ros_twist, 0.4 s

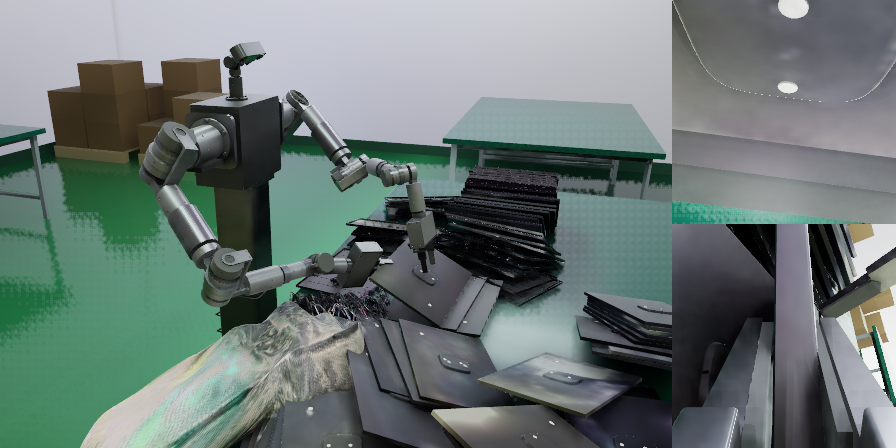R 513 -10 145, 57 79 -21, 44 -8 90, 9. L 633 39 141, 25 -10 -96, 7 99 -8, 80. Camera 944 -1677 905, -32 88 -34, 94 34 0

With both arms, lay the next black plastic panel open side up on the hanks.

right_twist: {linear: {x: 0.000, y: 0.000, z: 0.000}, angular: {x: 0.00, y: 0.00, z: 0.00}}
right_gripper: {position: 0.000}
left_twist: {linear: {x: -0.032, y: 0.028, z: 0.046}, angular: {x: -0.62, y: 0.26, z: 0.34}}
left_gripper: {position: 0.060}
